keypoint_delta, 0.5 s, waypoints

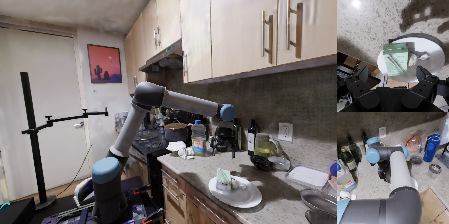R 282 341 716, -26 88 -39, 89 6 -45, 85. Camera 468, -1 10 99, 100 6 0

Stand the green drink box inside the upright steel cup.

R494591472486485487491501502
